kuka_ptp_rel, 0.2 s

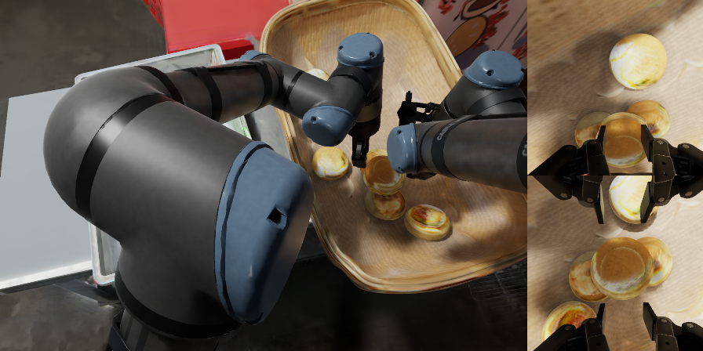R joints -84 -110 -126 -35 95 -69, 473 -356 136, -1 9 -100, 96 -26 -4, 48. L joints -122 -134 -84 -50 76 -107, 502 -245 135, -10 -22 -97, 96 -27 -4, 45. Camera 72 -11 894, 45 0 -89, -2 -100 -1

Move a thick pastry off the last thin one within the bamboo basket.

R: PTP_REL {A1 -0.21, A2 -0.31, A3 -0.17, A4 0.46, A5 0.00, A6 -0.21}
R: GRIP(48.2)
L: PTP_REL {A1 -0.17, A2 -0.33, A3 0.16, A4 0.20, A5 0.01, A6 -0.17}
L: GRIP(44.6)
